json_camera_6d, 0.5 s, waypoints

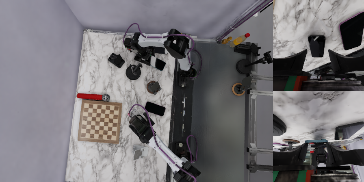R 101 -227 1034, 28 21 94, 45 -89 7, 71. L 50 240 983, -12 -6 99, 76 -65 5, 87. Camera 1054, 0 -8 -100
{"right": {"position": [0.101, -0.227, 1.034], "rotation": [-0.849, -0.400, 0.344, 0.447, -0.892, 0.067], "gripper": 0.071}, "left": {"position": [0.050, 0.240, 0.983], "rotation": [-0.638, -0.760, -0.127, 0.760, -0.647, 0.054], "gripper": 0.087}}

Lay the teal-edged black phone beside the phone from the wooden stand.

{"right": {"position": [0.117, -0.214, 1.042], "rotation": [-0.825, -0.369, 0.429, 0.439, -0.896, 0.073], "gripper": 0.030}, "left": {"position": [0.050, 0.240, 0.984], "rotation": [-0.638, -0.760, -0.125, 0.760, -0.647, 0.053], "gripper": 0.087}}
